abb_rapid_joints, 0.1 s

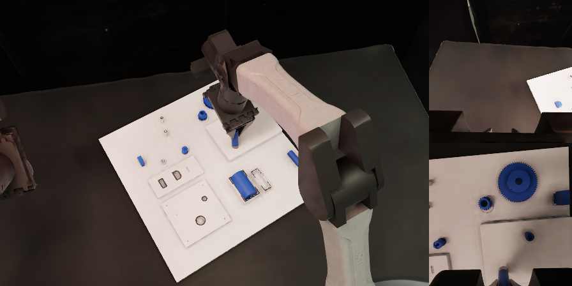R joints 14 121 103 -59 0 0, 408 -151 66, 22 6 -97, 23 -97 0, 13. L joints -1 72 72 -41 -1 0, 339 246 220, 75 1 -66, 0 -100 -1, 26. Camera -4 -3 809, 47 -12 -87, -25 -97 0
T_ROB_R: MoveAbsJ [13.5,121.0,103.2,-59.1,-0.3,0.0], vmax, fine, tool0;
T_ROB_R: g_MoveTo 13.4;
T_ROB_L: MoveAbsJ [-1.1,72.3,71.5,-40.6,-0.9,-0.1], vmax, fine, tool0;
T_ROB_L: g_MoveTo 26.5;

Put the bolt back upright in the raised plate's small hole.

T_ROB_R: MoveAbsJ [13.6,121.8,102.7,-59.1,0.0,0.0], vmax, fine, tool0;
T_ROB_R: g_MoveTo 0.0;
T_ROB_L: g_MoveTo 26.2;
